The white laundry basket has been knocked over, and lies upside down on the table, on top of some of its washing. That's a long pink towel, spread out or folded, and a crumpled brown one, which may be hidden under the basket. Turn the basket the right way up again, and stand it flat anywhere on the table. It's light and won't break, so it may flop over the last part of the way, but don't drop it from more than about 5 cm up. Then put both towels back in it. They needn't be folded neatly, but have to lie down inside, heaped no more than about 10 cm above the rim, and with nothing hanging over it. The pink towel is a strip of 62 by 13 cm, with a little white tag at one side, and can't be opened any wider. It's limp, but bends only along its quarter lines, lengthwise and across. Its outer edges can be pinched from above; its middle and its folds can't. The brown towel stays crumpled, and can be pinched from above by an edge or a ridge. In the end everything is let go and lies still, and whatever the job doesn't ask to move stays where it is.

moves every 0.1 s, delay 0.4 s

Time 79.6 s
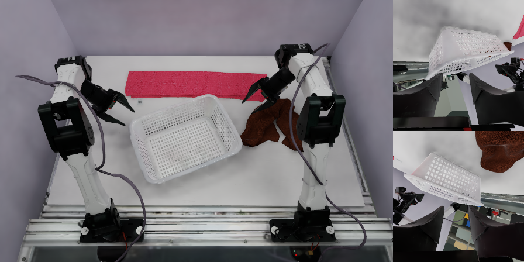C560 R548701398442580487565535432046 L439704388555583493555470578048

R536492535529491477500 L489517551524513517500
R536496535528491477500 L488517553524513518500
R536494538529491476500 L487517555525513518500
R536494538529491476500 L487515556525513518500
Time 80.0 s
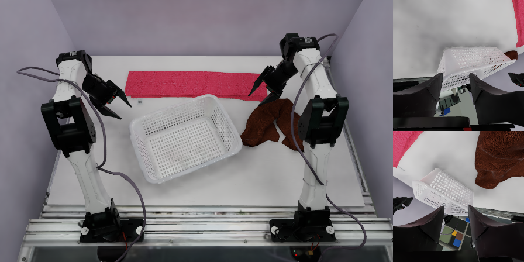C560 R554700405454589502574540446046 L435707397543590502567467566048

R536495538528492476500 L487514558526513518500
R537499539526492476500 L487513559527512518500
R537501541526491476500 L487512561528512518500
R537504543525491476500 L488512560527512518500
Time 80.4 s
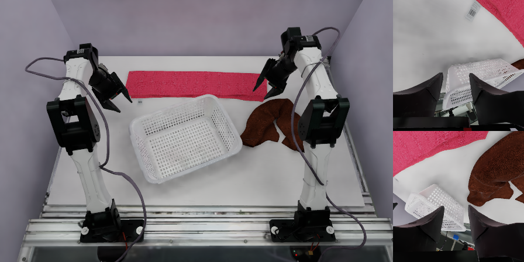C560 R560702414466593518584538460046 L433711406530594513580467551048

R537508542523491476500 L488514558526512518500
R537510543523491476500 L489514558526512518500
R536514543522491477500 L489515557526512518500
R531510535518493481500 L491513547521509514500
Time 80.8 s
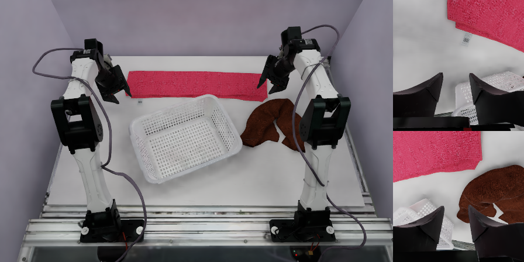C560 R566706422478592531591531473046 L430714418518594530590472534048

R530510533518494482500 L492510545520508513500
R529510532518495483500 L493507543519507512500
R530514529517496484500 L494506542518507511500
R529508526515498485500 L496506537516506510500
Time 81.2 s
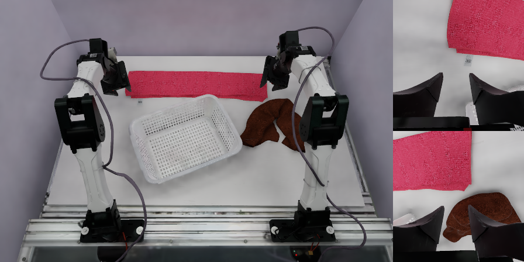C560 R571713430487589543597521487046 L427718429510589545596480518048

R527501527516498487500 L497506533514505508500
R526499526515499488500 L497505529513504507500
R524501521513499488500 L497504528512503506500
R523501518512500489500 L498504526511503506500
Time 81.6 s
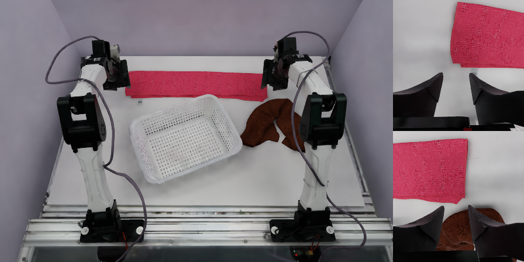C560 R574719435491586550599514494046 L425720435505584554599487510048

R522501517511500489500 L499504525510502505500
R522501516510501490500 L499505524510502505500
R522499516510501490500 L500505523510502504500
R522499515509502491500 L500504521509502504500
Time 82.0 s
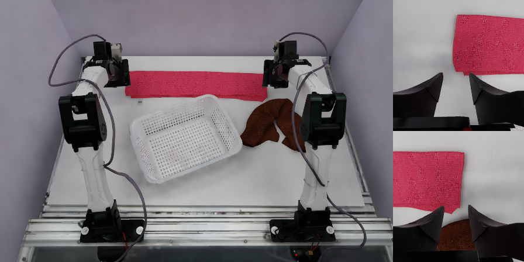C560 R576722439493581558600509499046 L424721440503580560600493503048

R521500511507502491500 L500503519508501503500
R520500509506503492500 L500502517507500502500
R519501507505503493500 L501502516506500502500
R518501506504503493500 L501503514506500502500
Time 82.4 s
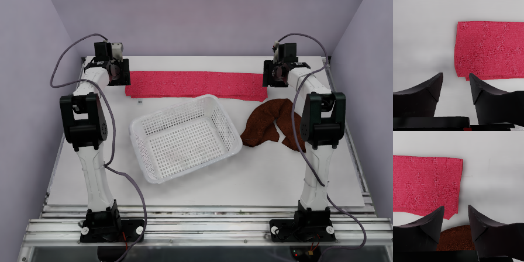C560 R577723442494578562600506502046 L423721443502577563600496501048

R518500506504503493500 L501503514506500501500
R518500506504503493500 L501502513505499501500
R516500505504503494500 L501500510504499501500
R512500504503502496500 L500498507503499500500
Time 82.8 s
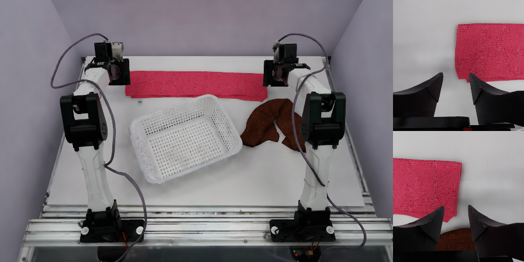C560 R578723443494577564600505503046 L423721444502576565600498500048

R506498503502501497500 L500495505
R501496503 L499494503
R498497501 L499496502
R497498500 L499496500
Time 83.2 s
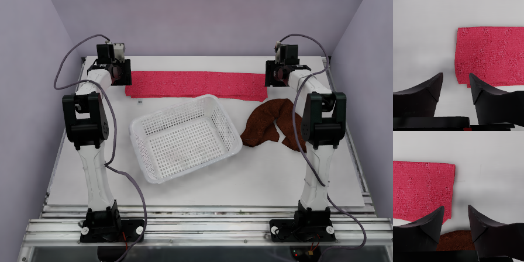C560 R581724444499576565600501501046 L423724446501575567600499499048

R496498500 L499497500
R497498500 L499497500
R498498500 L499497500
R499498500 L499497500
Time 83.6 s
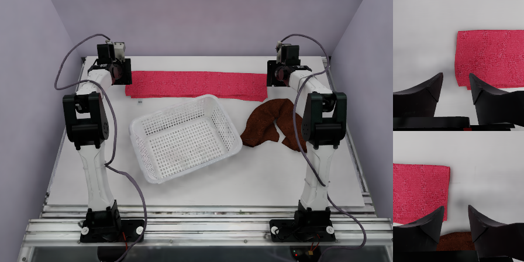C560 R583724445501575567600498500046 L423723447501573568600500499048

R499498500 L500497500
R498498500 L500497500
R498498500 L500497500
R499498500 L500497500
L500497500
L500497500
R499498500 L500498500
R499498500
R499498500
R499498500
R499498501
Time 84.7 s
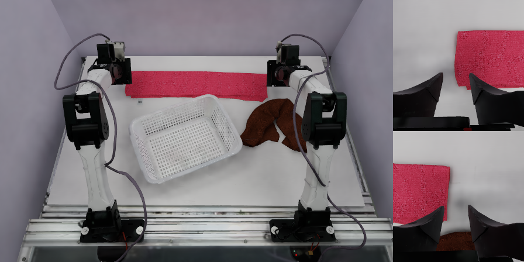C560 R583724444501575566600498500046 L423723447501573568600499500048

R500498501
R493505506499504501500 L502508507501502501500
R487513510497507502500 L503517513501504501500
R486514510497507502500 L503518514501504501500
R485528505494507501500 L503529513500505501500
R488536497492507500500 L504533509499505501500
